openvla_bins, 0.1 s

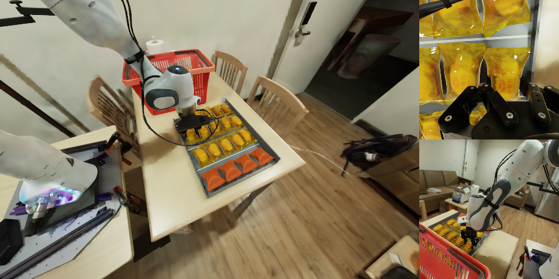R -102 -28 695, 1 60 80, -93 30 -21, 52. Camera 575, -1 -61 -80

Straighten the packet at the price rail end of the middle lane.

128 128 128 128 128 128 152
